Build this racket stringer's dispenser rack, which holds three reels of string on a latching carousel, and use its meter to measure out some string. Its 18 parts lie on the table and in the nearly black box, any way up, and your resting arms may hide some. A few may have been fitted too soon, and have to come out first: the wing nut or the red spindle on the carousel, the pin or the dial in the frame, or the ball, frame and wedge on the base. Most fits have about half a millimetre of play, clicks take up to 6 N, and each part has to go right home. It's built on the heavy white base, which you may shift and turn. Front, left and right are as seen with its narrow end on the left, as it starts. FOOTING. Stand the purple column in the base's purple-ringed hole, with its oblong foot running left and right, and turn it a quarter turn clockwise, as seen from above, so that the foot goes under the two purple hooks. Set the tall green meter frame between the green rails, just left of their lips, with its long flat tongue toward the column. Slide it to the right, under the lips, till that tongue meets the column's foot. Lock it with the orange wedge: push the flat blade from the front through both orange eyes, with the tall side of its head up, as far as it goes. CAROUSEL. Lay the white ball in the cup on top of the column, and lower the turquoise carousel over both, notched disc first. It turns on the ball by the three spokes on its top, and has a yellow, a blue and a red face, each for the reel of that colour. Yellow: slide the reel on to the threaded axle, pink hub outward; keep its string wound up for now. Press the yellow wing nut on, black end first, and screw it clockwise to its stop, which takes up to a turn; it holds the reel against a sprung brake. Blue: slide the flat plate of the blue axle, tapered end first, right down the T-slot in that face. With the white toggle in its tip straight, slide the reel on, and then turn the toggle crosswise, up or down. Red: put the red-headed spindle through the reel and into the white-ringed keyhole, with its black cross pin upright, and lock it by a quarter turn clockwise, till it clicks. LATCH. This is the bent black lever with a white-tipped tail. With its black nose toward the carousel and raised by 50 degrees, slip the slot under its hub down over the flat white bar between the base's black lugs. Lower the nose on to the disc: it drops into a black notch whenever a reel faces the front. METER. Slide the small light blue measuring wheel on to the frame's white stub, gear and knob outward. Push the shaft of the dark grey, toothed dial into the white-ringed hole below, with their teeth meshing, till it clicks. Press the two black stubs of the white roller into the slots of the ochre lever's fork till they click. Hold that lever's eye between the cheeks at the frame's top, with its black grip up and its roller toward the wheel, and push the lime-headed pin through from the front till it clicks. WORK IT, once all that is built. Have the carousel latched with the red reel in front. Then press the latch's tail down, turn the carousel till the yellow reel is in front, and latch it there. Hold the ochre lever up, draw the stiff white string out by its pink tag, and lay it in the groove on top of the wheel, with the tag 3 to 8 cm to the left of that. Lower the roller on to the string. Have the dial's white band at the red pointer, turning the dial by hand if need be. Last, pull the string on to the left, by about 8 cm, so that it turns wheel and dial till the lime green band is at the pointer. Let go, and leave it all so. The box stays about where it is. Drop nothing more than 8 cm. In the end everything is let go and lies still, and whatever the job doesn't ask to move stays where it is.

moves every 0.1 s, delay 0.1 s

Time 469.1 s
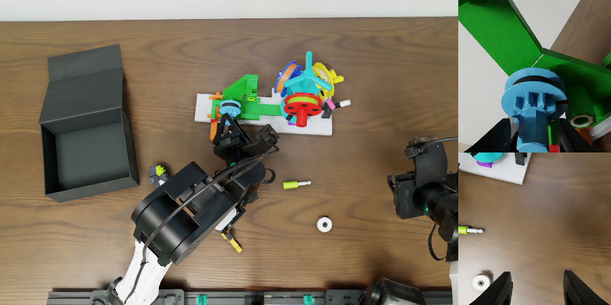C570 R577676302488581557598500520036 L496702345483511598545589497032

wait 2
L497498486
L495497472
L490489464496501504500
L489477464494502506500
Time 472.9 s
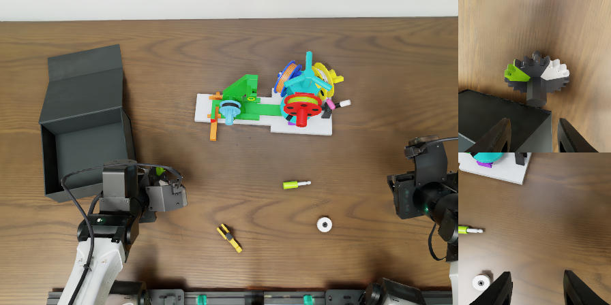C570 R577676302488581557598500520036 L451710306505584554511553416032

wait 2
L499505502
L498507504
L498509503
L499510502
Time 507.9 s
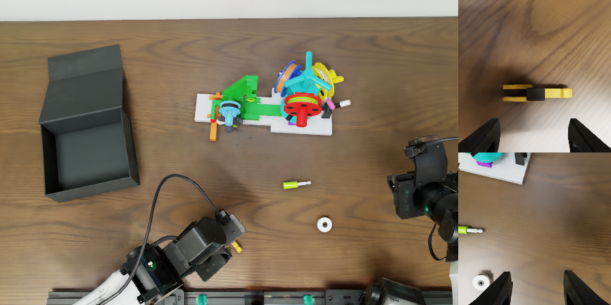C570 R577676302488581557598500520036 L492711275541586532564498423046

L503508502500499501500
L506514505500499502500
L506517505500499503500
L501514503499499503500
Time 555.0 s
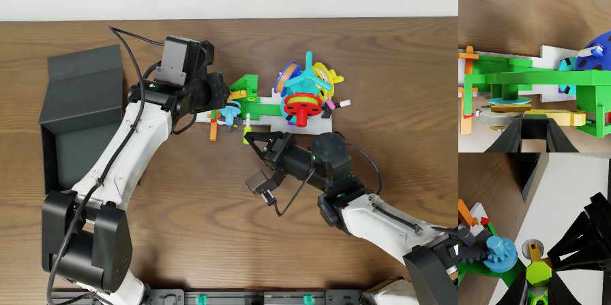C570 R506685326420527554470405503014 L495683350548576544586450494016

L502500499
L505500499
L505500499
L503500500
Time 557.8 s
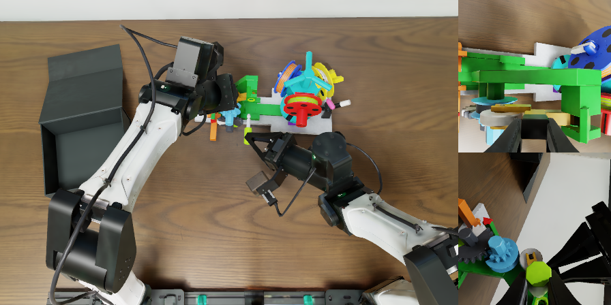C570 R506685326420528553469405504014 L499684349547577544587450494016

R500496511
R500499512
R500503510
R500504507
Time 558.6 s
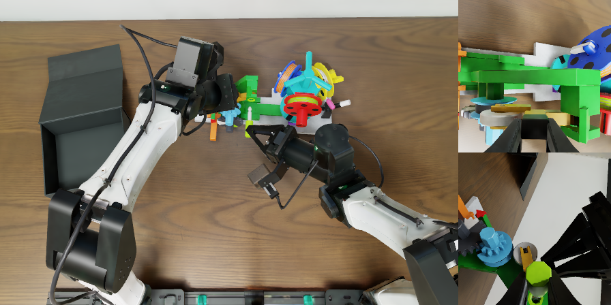C570 R507684329420527553469405502014 L499684349547576544586450494016

R500502502
hold
hold
hold
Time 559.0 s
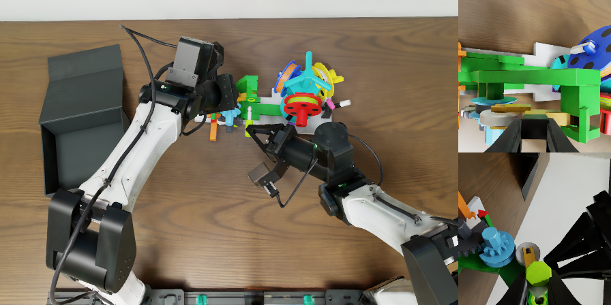C570 R507684330420528553469405503014 L499684349547576544586450494016

hold
R501500503
R501499506501501500490
R501499505
R501500505
R502499507501502500490
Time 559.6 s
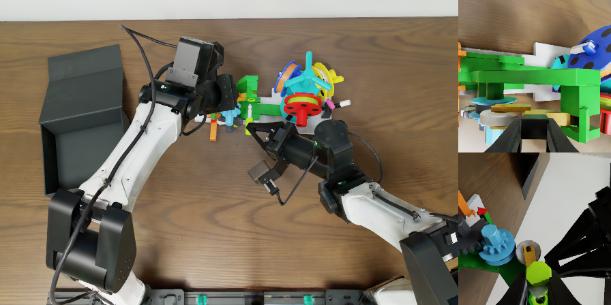C570 R507685331420528553469405503014 L499684349547576544586450494016

R501499506
R500498503
R501498502
R501498502
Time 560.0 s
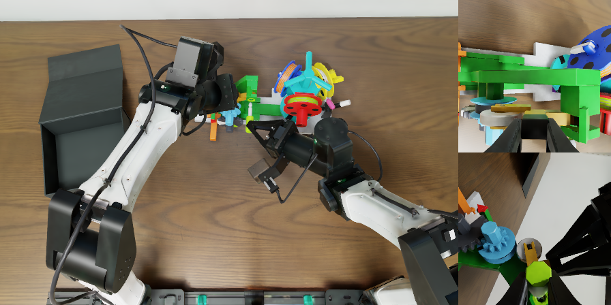C570 R507685332420528553469405503014 L499684349547576544586450494016

R501498502
R501498502
R501498502
R500498501
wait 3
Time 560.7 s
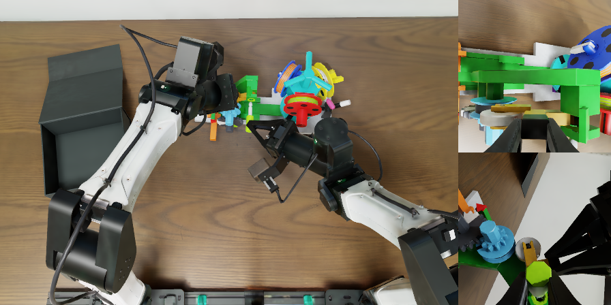C570 R507684332420528554469405503014 L499684349547576544586450494016

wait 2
R500499502
R500499504501501500490
R500498508501500500490
R500500511500498500490
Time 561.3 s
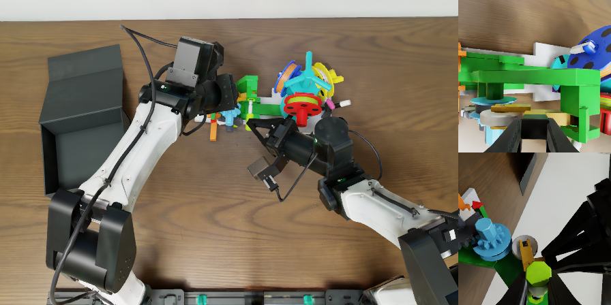C570 R507684333421527555469405502014 L499684349547576544586450494016

R502501515
R505500519500500500490 L500501498
R501501513500500500490 L500502498
R498501508500501499490 L500502497
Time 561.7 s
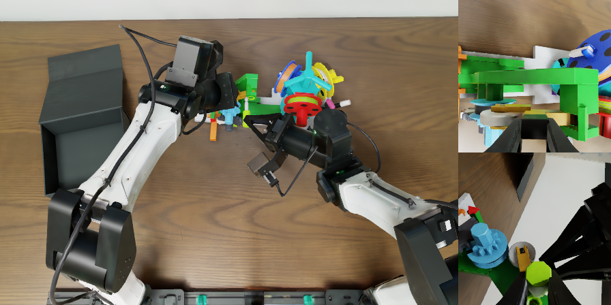C570 R505683334417526549471404501014 L499683350547576545586450494016

R498501506 L500502497
R502502506500504498490 L499502499
R506505506500504498490 L499502499
R508505508500505498490
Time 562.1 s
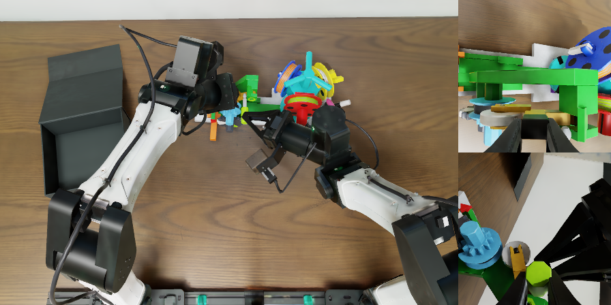C570 R505682336417525550471404500014 L500683350548576544586449494016

R510505509500505498490
R512505510500507498490
R514505512500507498490
R514505512499507498490
R513505512499507498490
R513505511500507498490
R513505511499507498490
R513506511499507498490
R513505511499507498490
R513506511499507498490
R512506510499507498490
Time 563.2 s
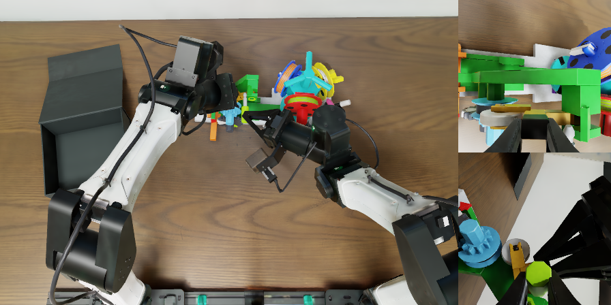C570 R505682336417525551471404499014 L499683350547576544586450494016

R512506509499507498490
R512505509499507498490
R508506498499504499490
R504507489498501499490
R502507482498500499490
R502507481
R503508478 L501498501
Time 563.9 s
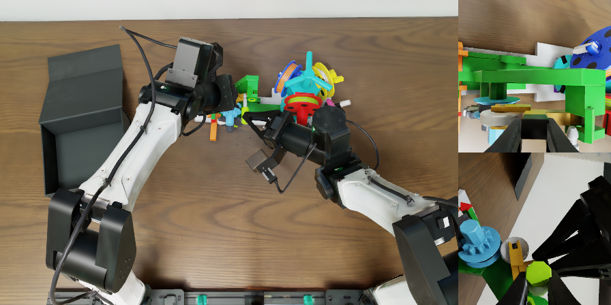C570 R505682335417525550470405499014 L499684349547577544587450495016

R503508477497500499490 L501498501
R503507479 L501498501
R495498489499498501490 L501498501
R489491495501495503490 L501498501
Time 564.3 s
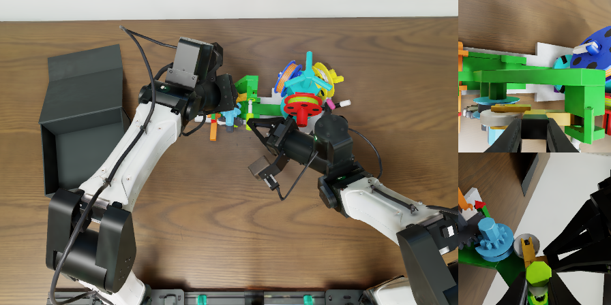C570 R507685334421528554468405501014 L499684349547577544587450495016

R487492494501494503490 L501498501
R487492493500493503490 L501498501
R487494491500493503490 L501498501
R487493491500493503490 L501498501
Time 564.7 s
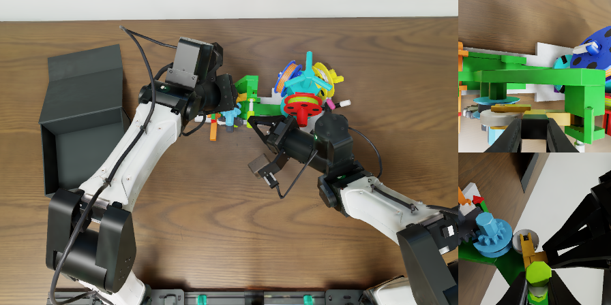C570 R508684335421527555468405501014 L499684349547577544587450495016

R487494490500493503490 L501498501
R487494490500493503490 L501498501
R488494491500494502490 L501498501
R490494492501494502490 L501498501
R491494493501495502490 L501498501
R491495493501495502490 L501498501
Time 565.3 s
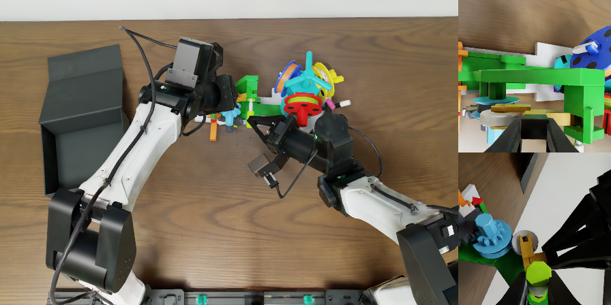C570 R507684334421527555469405502014 L499684349547577544587450495016

R492495494501495501490 L500498501
R492495494501495501490 L501498501
R492495494502496501490 L501498501
R493496495502496501490
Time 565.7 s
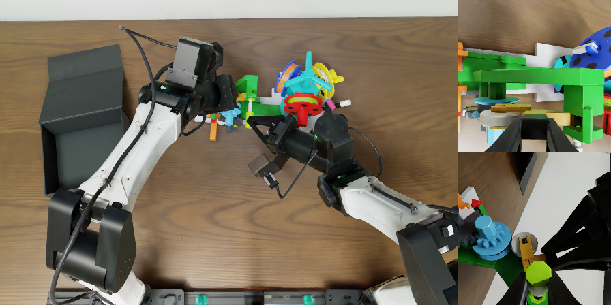C570 R507684334420527554470405502014 L499684350547577544587450495016

R494497496501497500490
R508507503498503498490
R512510506498506497490
R511508506499506498490
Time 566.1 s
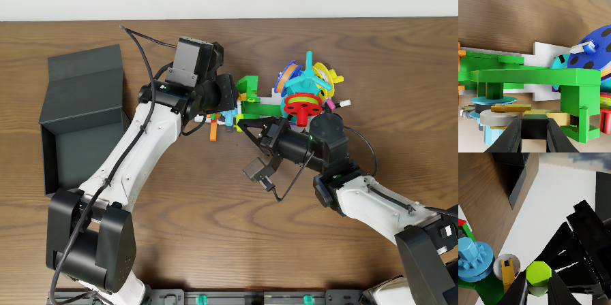C570 R502681331415523547472404497014 L499684349548576544586450494016

R510508505498506498490
R509507504498505498490
R507507502498504499490
R505504501
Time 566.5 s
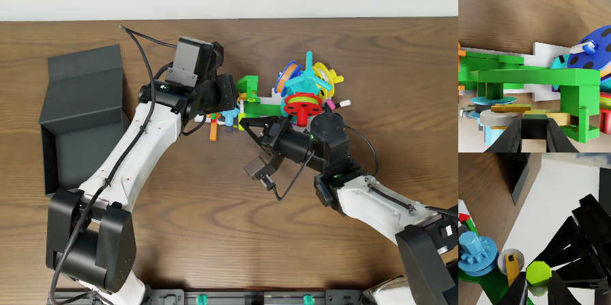C570 R503681332417524550471404498014 L499683349548576544586449494016

R503503499
hold
hold
hold
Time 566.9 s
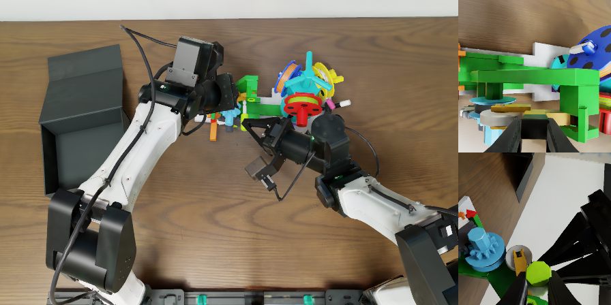C570 R505683332418526551470405500014 L499683349548576544586449494016

R499498499
hold
hold
hold
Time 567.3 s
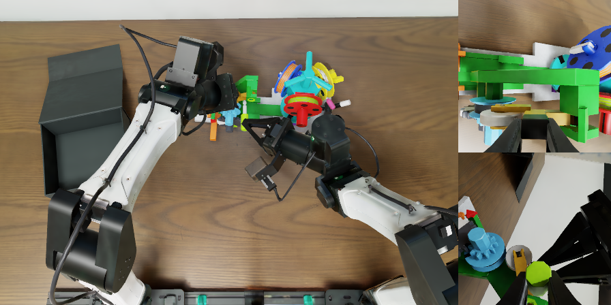C570 R505683332418525551470405500014 L499683349548576544586449494016

R503501501500503500490
R505503503500506499490
R505505503500506499490
R505504504500506499490
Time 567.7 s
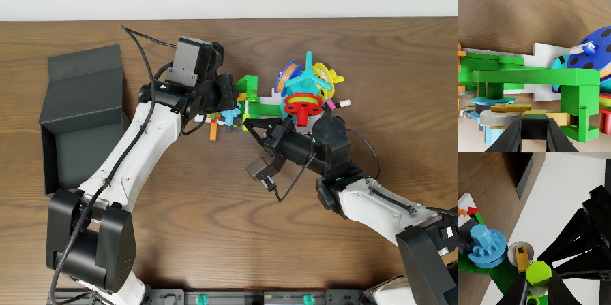C570 R506683333419525554470404501014 L499683350547576544586450494016

R506505503500506499490
R505504502500505499490
R501502499500502500490
R496499496500498501490
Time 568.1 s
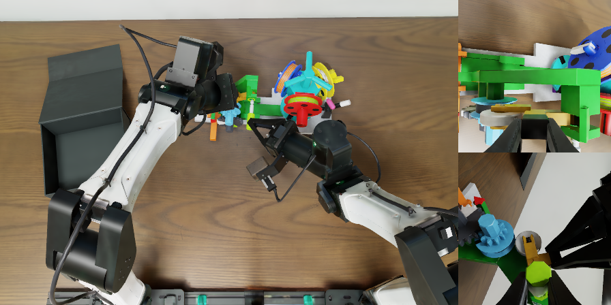C570 R508685333423526558470405502014 L499683350547576544586450494016

R496499496
R496500497
R497500497
R496500497
R496500497
R497500497
R497500498
R497500498
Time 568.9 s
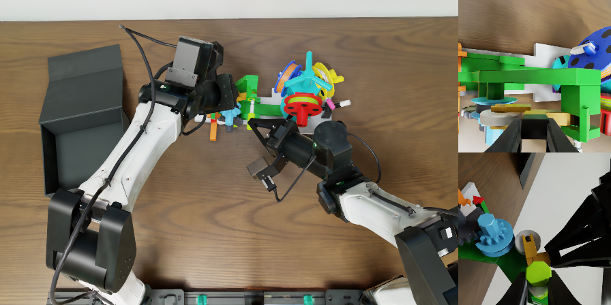C570 R508684333423525558470405502014 L499683350547576544586450494016

R498500498
R498500499
hold
R502496509500501500490
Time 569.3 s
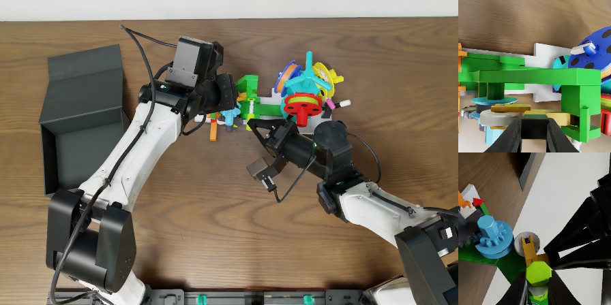C570 R507684333422525557470404502014 L499683350547576544586450494016

R505493516501502501490
R505491519
R504491521
R503494522
R502496517
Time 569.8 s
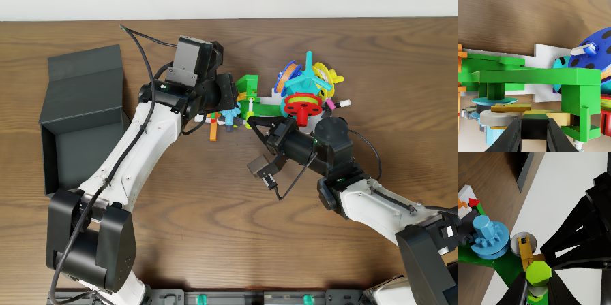C570 R507683334421525556471404502014 L499683350547576544586450494016

R501496512502502500490
R501497507
R500498504501501500490
R500500502
R500501500501501499490
R500502499
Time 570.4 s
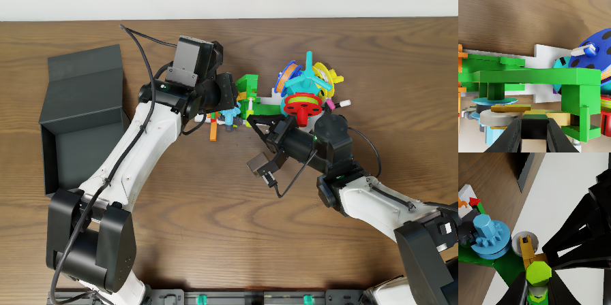C570 R507684335421525556471404503014 L499683350547576544586450494016

hold
hold
hold
hold
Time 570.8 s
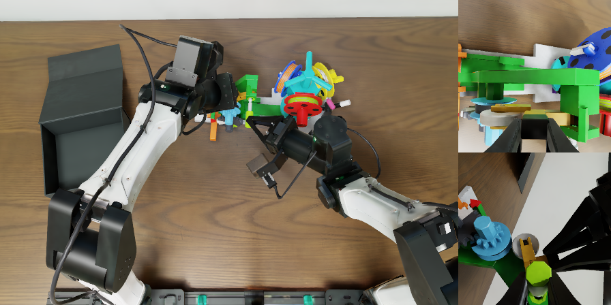C570 R507684334421525556471404503014 L499683350547576544586450494016

R503500501500501500490
R505499502
R505499503
R504499504
R503499506
R503499508
R504499511
R504498514
R504498514
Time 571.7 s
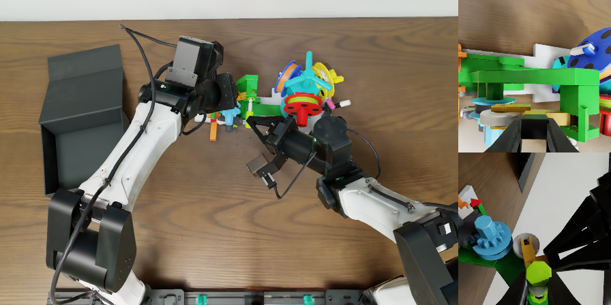C570 R507684335421525556471404503014 L499683350547576544586450494016

R503498515500501500490
R504498517
R504498517
R503499515
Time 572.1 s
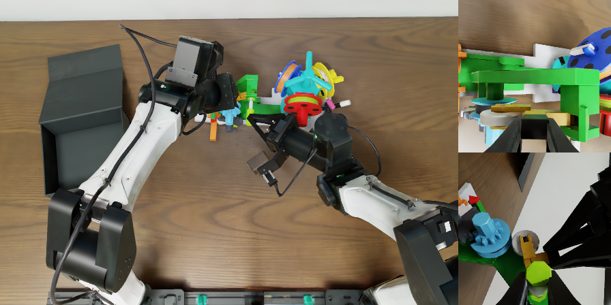C570 R507684336421526556471404503014 L499683350547576544586450494016

R502499513
R502499512
R502499512
R502499512
R502499512
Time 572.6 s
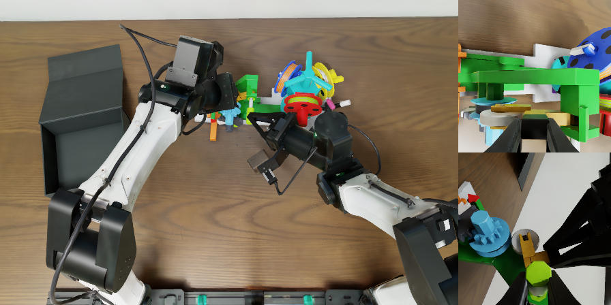C570 R507684337421526556471404503014 L499683350547576544586450494016

R501499509
R501499505
R501499503
R501499502
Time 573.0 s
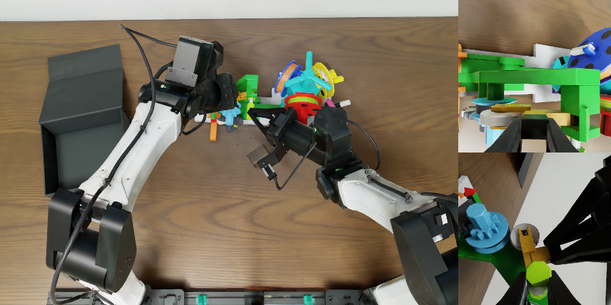C570 R508684339422526557471404504014 L499683350547576544586450494016

hold
hold
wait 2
L500501499500500500514
L500501499501500500514
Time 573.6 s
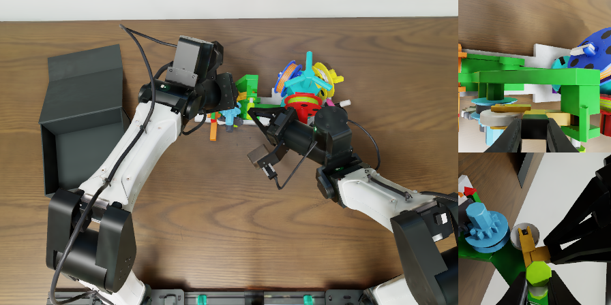C570 R508684339421526556471404503014 L499683350547576544586450494017

L500501499500500500512
hold
L499498501
L499498501
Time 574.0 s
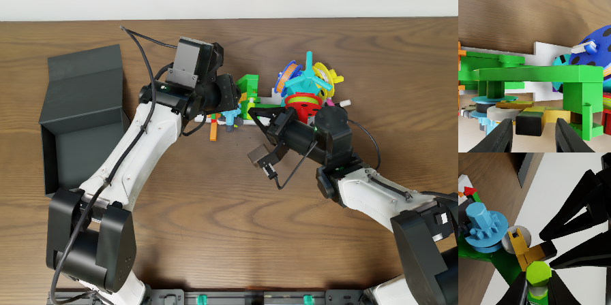C570 R508684339421526556471404503014 L499684350547576544586450494029

L499498501
L499498501
L499498501
L499498501
L499498501
L499498501
L499498501
L499498501
L499498501
L499498501
hold
L500498501
hold
L500498501
L500498501
L500498501
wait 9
R501499503500498500490
R502499506
R503499509500497500490
R503499509501496500490
R504499509501496500490
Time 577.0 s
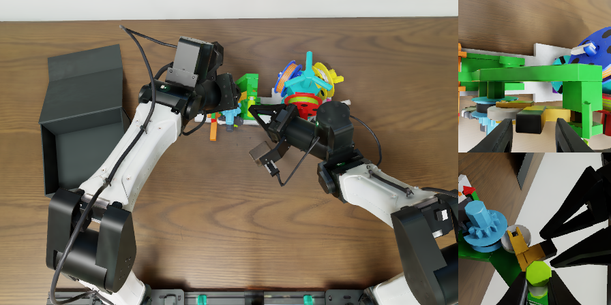C570 R508684341420526554472404503014 L499684350547576544586450494029

R503499507
R504498507
R505498508
R505498508
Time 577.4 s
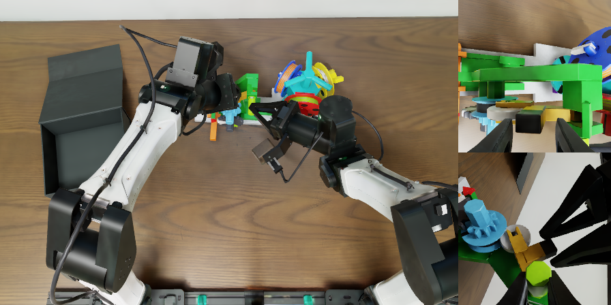C570 R508684341418525551472404503014 L499684350547576544586450494029

R505498508502502499490
R505498508502503499490
R505498508502503499490
R505498508502503499490
R505498508502503499490
R505498508502503499490
